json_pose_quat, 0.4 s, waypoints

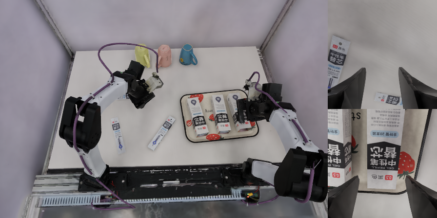R 253 -336 89, 47 7 -88, 14 -99 -1, 73. L 355 149 77, 22 -28 -93, -87 -48 -6, 48. Camera -115 39 907, 46 0 -89, -3 -100 -1
{"right": {"position": [0.253, -0.336, 0.089], "rotation": [0.020, -0.967, -0.068, -0.245], "gripper": 0.073}, "left": {"position": [0.355, 0.149, 0.077], "rotation": [0.064, 0.844, -0.504, 0.171], "gripper": 0.048}}

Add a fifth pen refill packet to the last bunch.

{"right": {"position": [0.253, -0.335, 0.089], "rotation": [0.021, -0.967, -0.069, -0.245]}, "left": {"position": [0.427, 0.234, 0.047], "rotation": [0.094, 0.721, -0.671, 0.146], "gripper": 0.049}}
